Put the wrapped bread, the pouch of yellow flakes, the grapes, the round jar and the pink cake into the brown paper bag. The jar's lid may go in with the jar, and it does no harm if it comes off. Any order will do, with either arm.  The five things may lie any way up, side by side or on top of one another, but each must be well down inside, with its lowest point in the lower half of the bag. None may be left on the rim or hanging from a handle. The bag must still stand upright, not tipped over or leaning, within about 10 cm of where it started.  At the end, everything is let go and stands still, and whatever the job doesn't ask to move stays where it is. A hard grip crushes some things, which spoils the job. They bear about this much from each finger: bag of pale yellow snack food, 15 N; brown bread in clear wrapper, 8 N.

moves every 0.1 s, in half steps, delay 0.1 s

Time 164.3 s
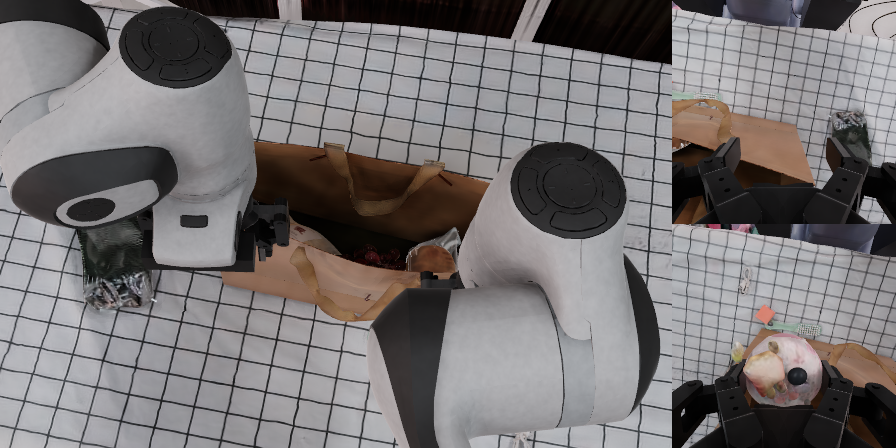C573 R535696288502600498400502502060e545613171 L468695301496599487400496501076e370647248

R477522612494530497490 L414520463507500495500
R479520598496524497490 L429520467507502495500
R479526602496524497490 L427520467507502495500
R482528607497524496490 L423520466507502495500
R483530615497528496490 L414520463509500495500
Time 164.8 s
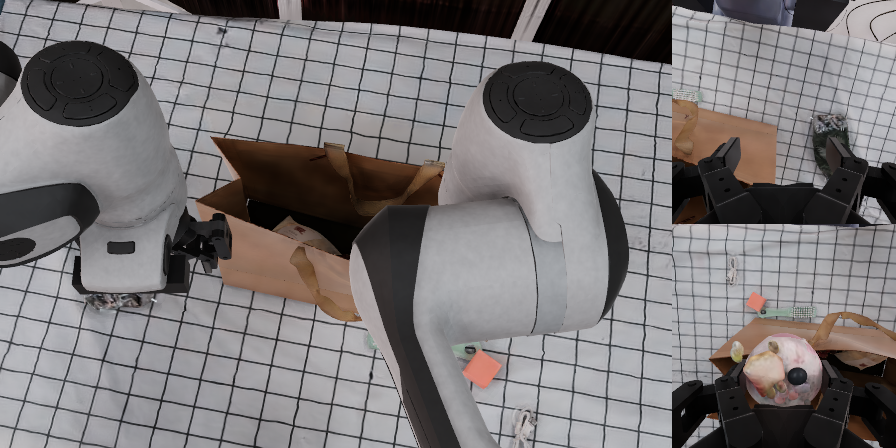C573 R532698301501600495401502515060e545612187 L453696298497599490400497497076e360652237

R487528603499522494490 L431518467507502493500
R492524580499516494490 L427520465507502493500
R497520557499510494490 L425520464509502493500e451556406
R501514540501508494490 L420520462509502495500e454556399
R504510530501506492490 L433518465509502495500
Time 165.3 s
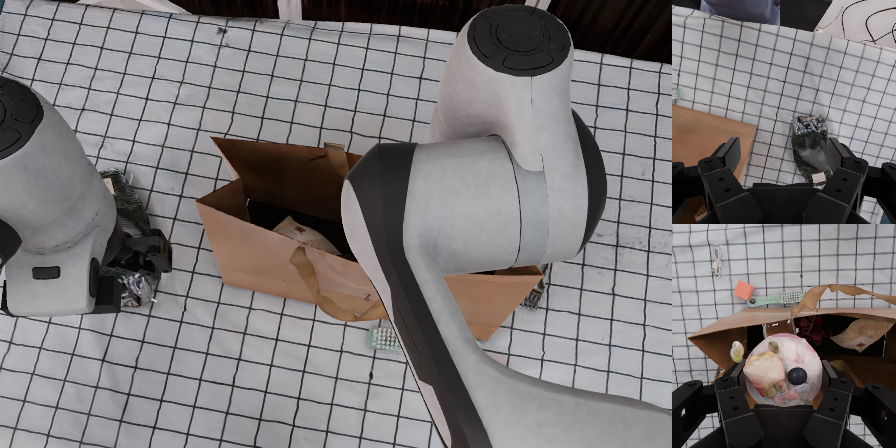C573 R529700312500600493403501523060e544612199 L437698295498600494400498495076e352659224

R503510526501506492490 L439518468507502495500
R503510526501506492490 L450518470508502497500
R501512524501504494490 L458518473508502497500
R501512520 L466516474506504497500
R502510514 L473514475506504497500e492520439
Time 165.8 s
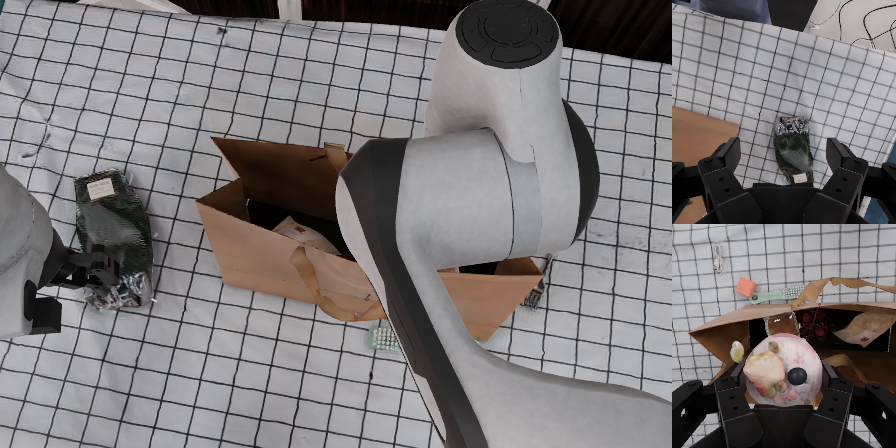C573 R530701314503600494403504525060e544613201 L427699292499600496400499492076e348664213

R501506508 L477514479506504497500e494512440
L479514481506504497500
R500496498 L483512482506504497500
R499494496 L488512483506504497500
R499496494 L492512483506506497500e501506447
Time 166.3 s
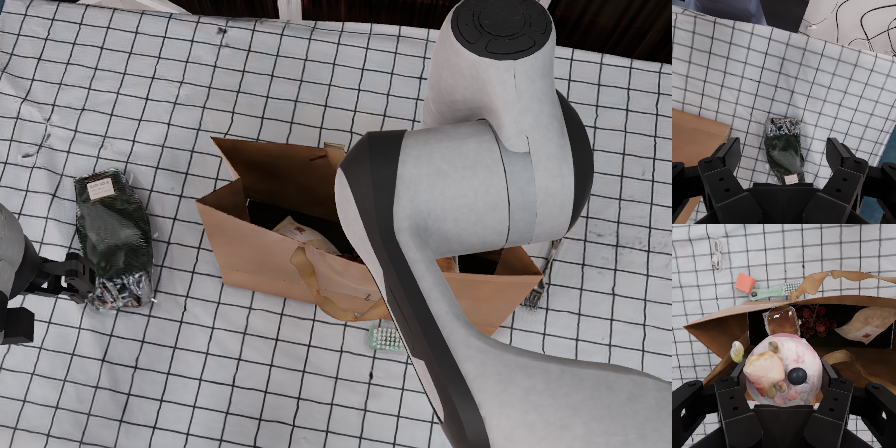C573 R530702316503600494403504526060e544613203 L421699290499600497400499491076e347666206

R501496494 L496512484506506497500e502502451
R501496494 L500512486506506497500
R501498494 L504512487505504495500
R501498494 L509512489505504495500
R501498494 L511512489503504496500
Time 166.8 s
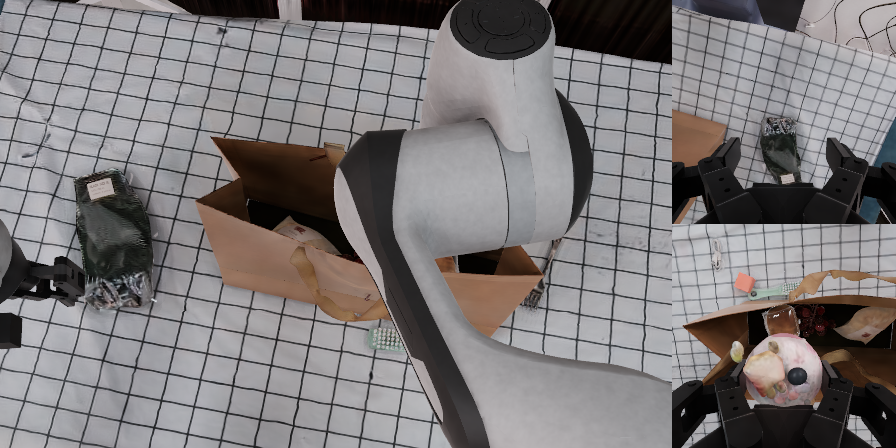C573 R530702316503600494403504526060e544613203 L419699290499600498400499491076e347666203

R501498494 L513512488504506497500
R501500494 L509510489504504497500
R501502494 L507506491
R501504494 L503502494
R501504496
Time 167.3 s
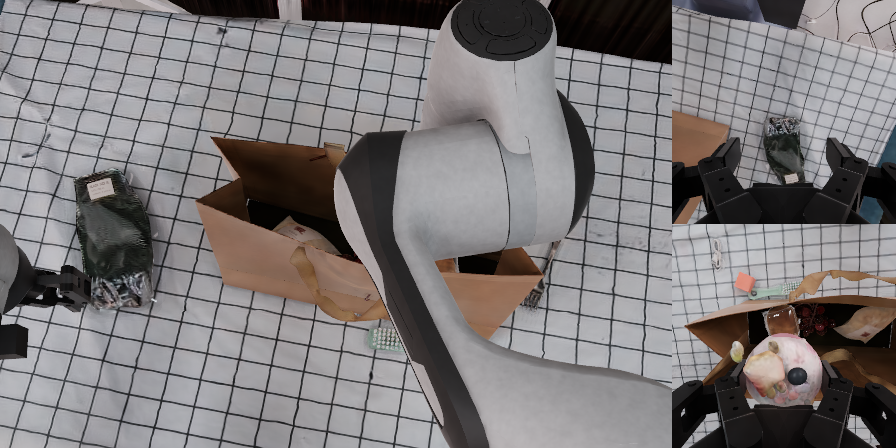C573 R530701316503600494403504526060e544613203 L420701289499600500400499493076e348666200

hold
hold
hold
hold
hold
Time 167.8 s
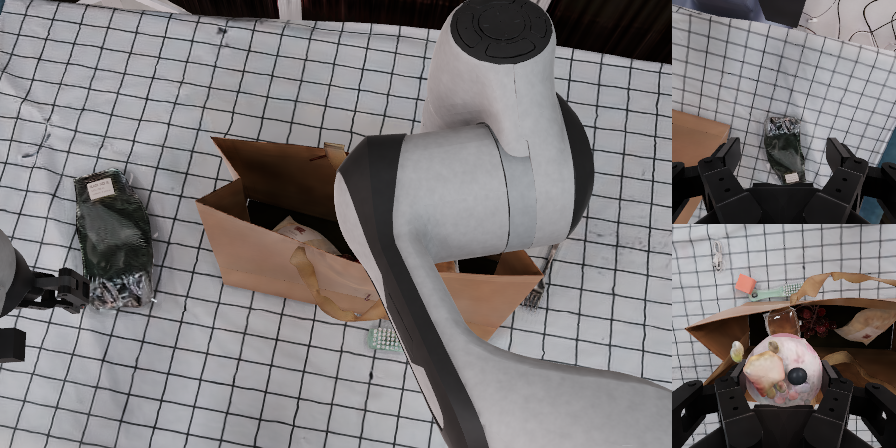C573 R530702315503600494403505526060e544613202 L420701288500600501400500493076e348666199

hold
hold
hold
R500516502
R500532502
R500560500502502500490
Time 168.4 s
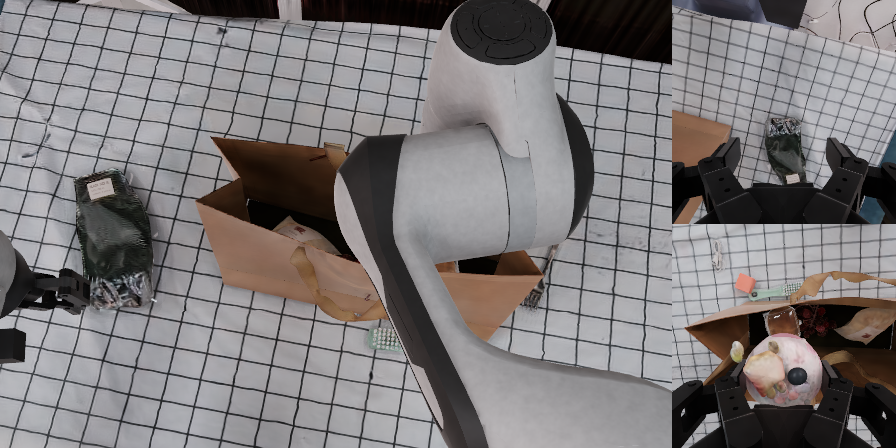C573 R530703315503600495403504526060e544613202 L420701288501600500400501493076e347666199

R500584500504502499490
R500574502
R498582502
R497588506502502498490
R495570509
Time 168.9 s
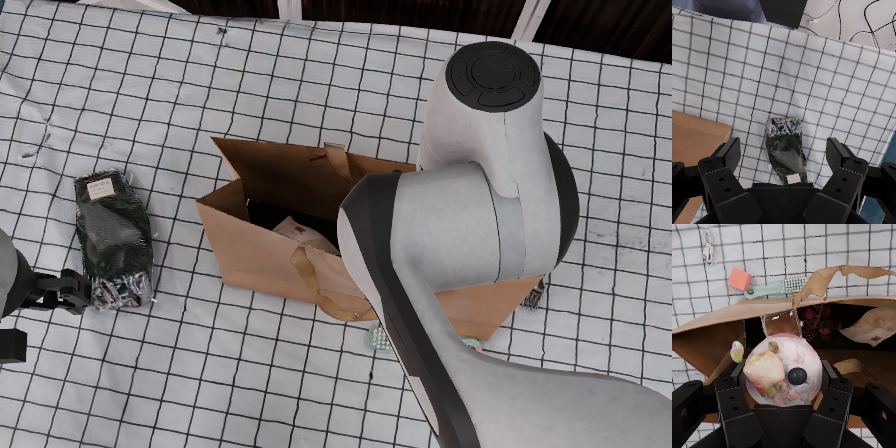C573 R530715314503600498403504526060e544613204 L420701288501600500400501494076e347666199

R495580509
R495588507500504498490
R495570509
R497578504500502498490
R499576504
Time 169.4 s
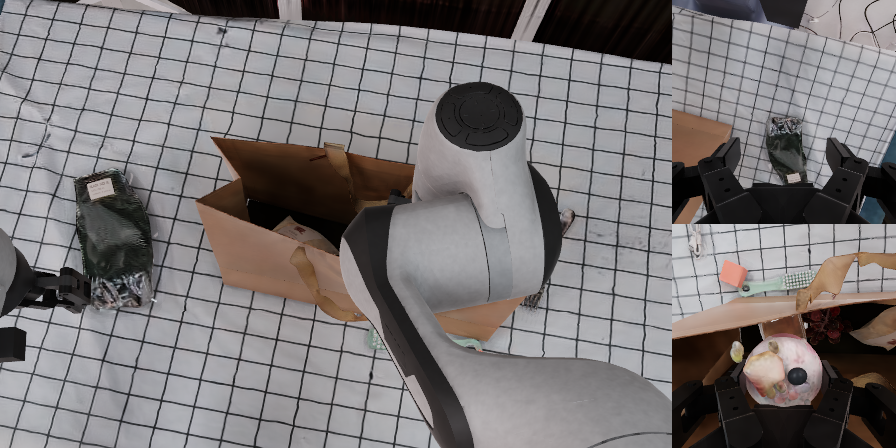C573 R531728314504600499404505527060e544614208 L420701288501600500400501494076e347666200

R499568504
R499564504500502498490
R499558506
R499552508
R499546508500502500490
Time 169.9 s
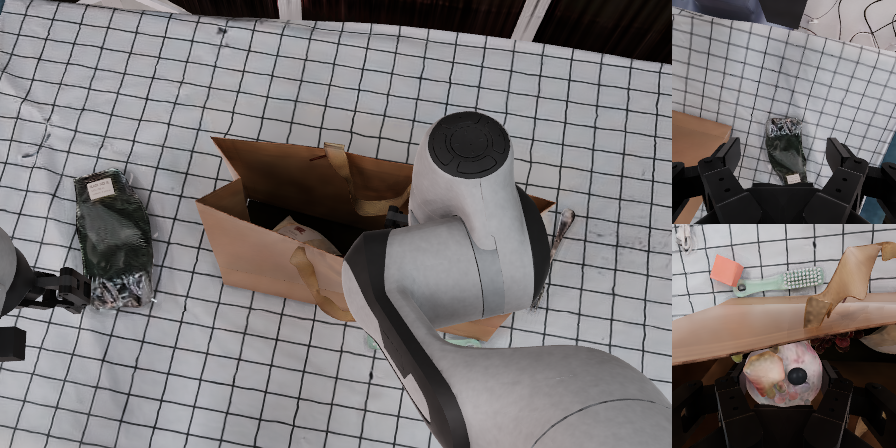C573 R531737313505600500404505526060e545615212 L420701288501600500400501494076e347666200

R499538508
R501534508
R503532508
R503532508
R505534507500504498490
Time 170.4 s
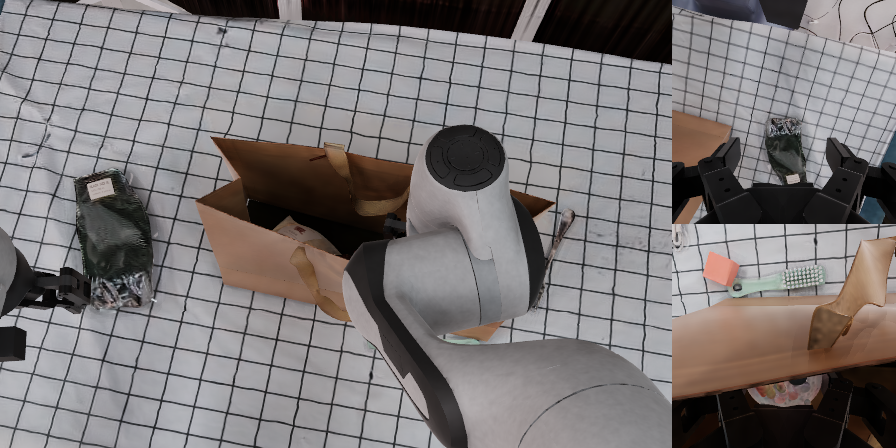C573 R531742313505600500404505526060e545616214 L420701288501600500400501493076e347666200

R505534507
R505528509
R503522510
R503516510
R503514510
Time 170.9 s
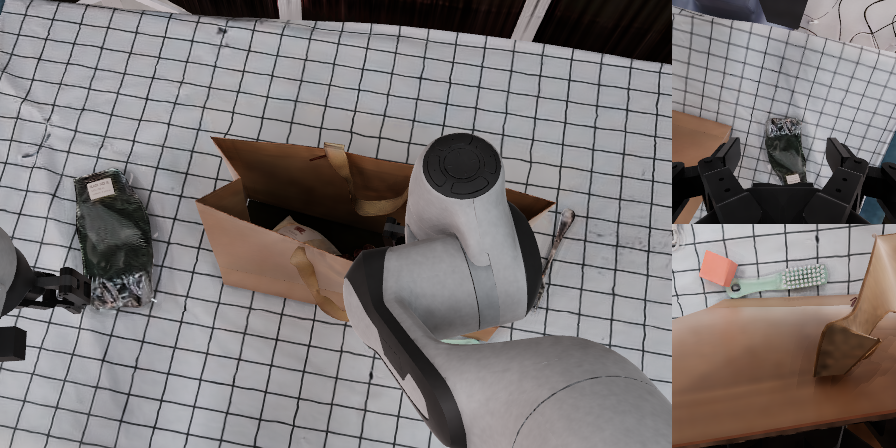C573 R531745313505600501404505527060e545617215 L420701288501600500400501493076e347666200

R503514510500502500520
R503514510500502500520
R503514510500502500520
R501510508498502500513
R499506506
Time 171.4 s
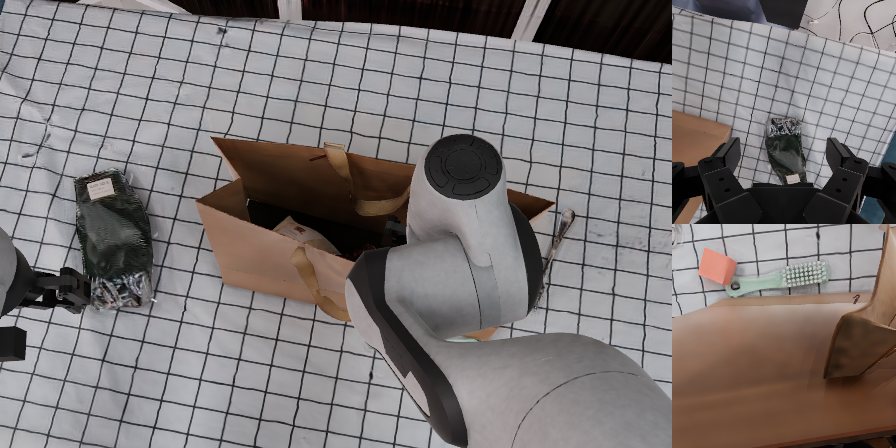C573 R532746313505600501404505527079e545617216 L420701288501600500400501493076e347666200

R497502506
R497498506
R499496504
R498496502
hold
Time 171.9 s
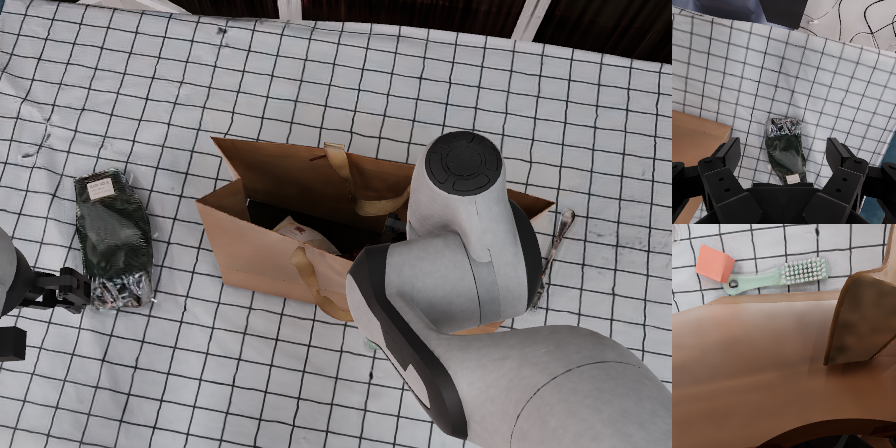C573 R532747315505600501404505528080e545617218 L420701288501600500400501493076e347666200

R499498496
R499500494
R499500496
hold
hold
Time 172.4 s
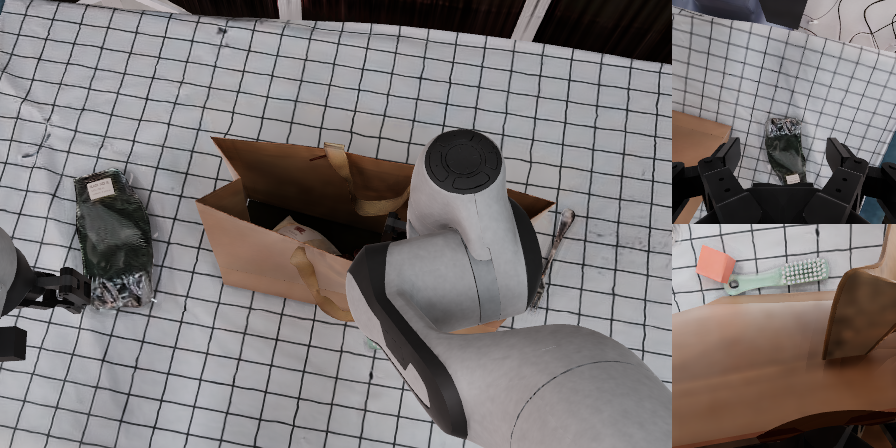C573 R532747314505600500404505528080e545617217 L420701288500600500400500493076e347666200

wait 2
R500478500
R500458500
R500420498
R499384496
R497358492
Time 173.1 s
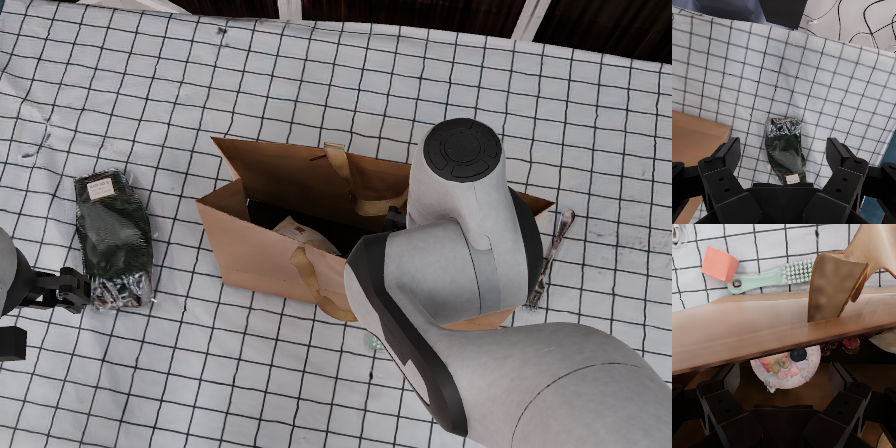C573 R532742315506600499404506528080e545617216 L420701288500600500400500493076e347666200

R494346489
R492346485503498504500
R492354485503496506500
R492360485501496506500
R490366487501496508500
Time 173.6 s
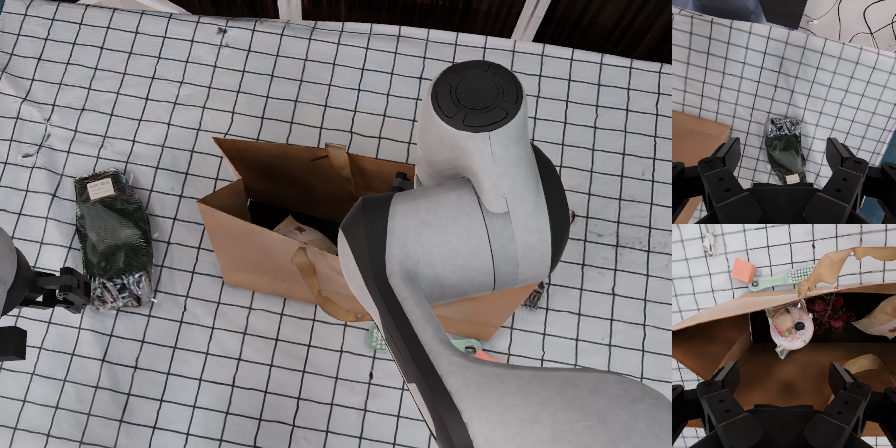C573 R533712315509600500405508530080e544613202 L420701288500600500400500493076e347666200

R495368480501496508500
R498372472499494508500
R512386440499494510500
R524402410500494512500
R533414387500494514500
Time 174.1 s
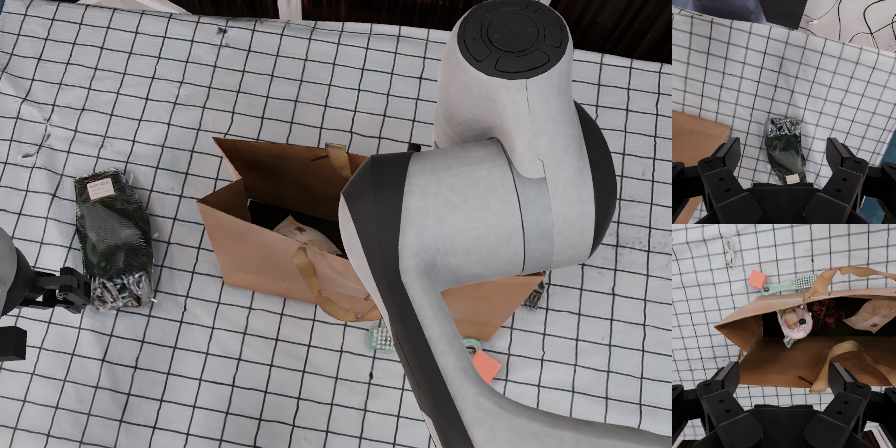C573 R534691312508600500405508530080e544612193 L420701288500600500400500493076e347666200

R539422370502496514500
R524452396504496512500e482510381
R511480428503496510500e480510414
R499502460503494508500
R493516479501494506500
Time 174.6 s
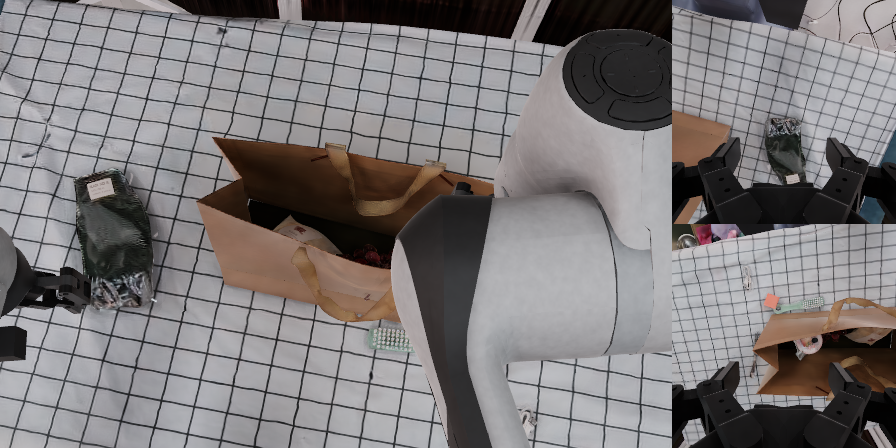C573 R541677296504600500405504530080e545612177 L420701288500600500400500493076e347666200

R490520489501494504500
R491516491501496504500
R493510495
R497504496
hold
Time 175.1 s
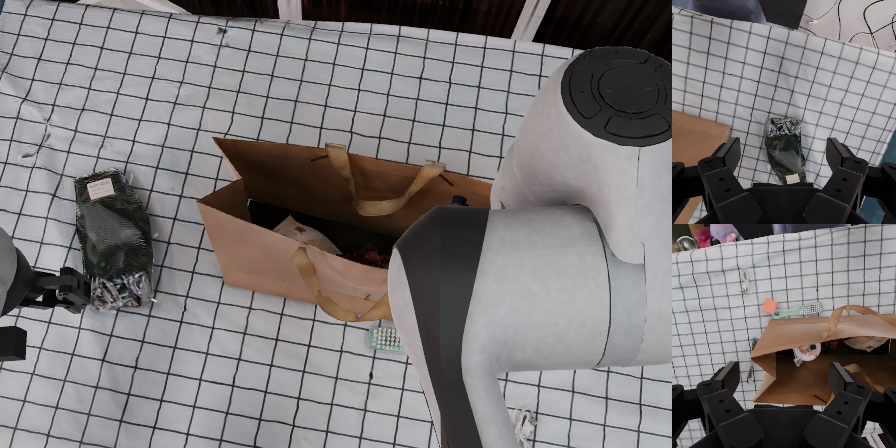C573 R540680295502600498404503528080e543612175 L420701288500600500400500493076e347666200

R501494496
R499494496
R499496496
hold
hold
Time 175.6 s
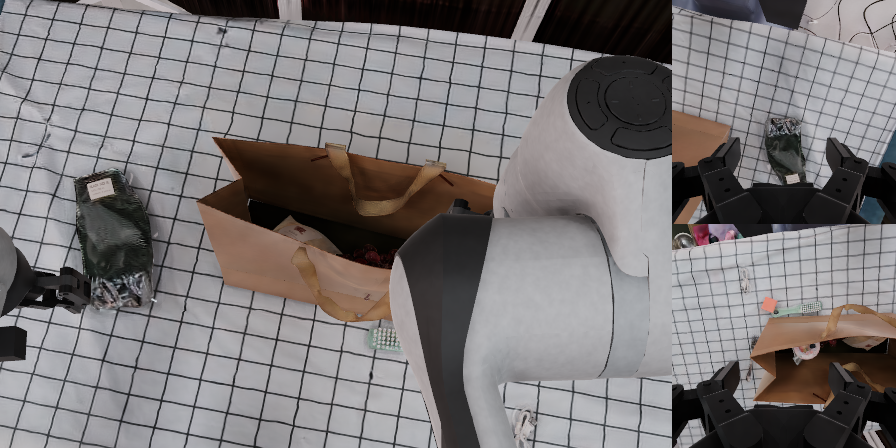C573 R540679294502600500404502528080e543613174 L420701288500600500400500493076e347666200

hold
R499502504
hold
hold
hold
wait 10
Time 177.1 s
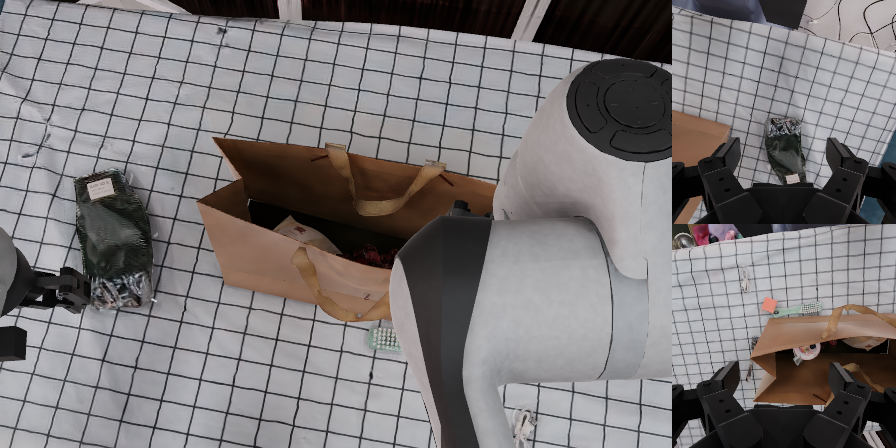C573 R540680294502600500404502528080e543613174 L420701288500600500400500493076e347666200

hold
hold
hold
hold
hold
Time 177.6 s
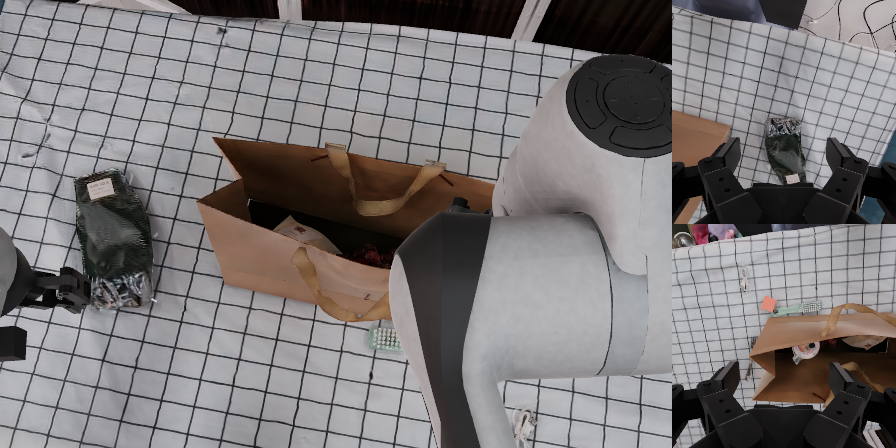C573 R540680295502600500404502528080e543613174 L420701288500600500400500493076e347666200

hold
hold
hold
hold
hold
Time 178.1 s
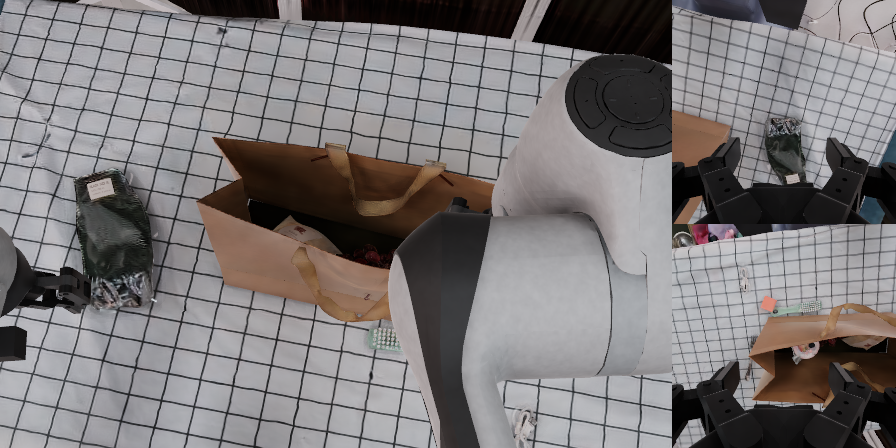C573 R540680295502600500404502528080e543613174 L420701288500600500400500493076e347666200

done
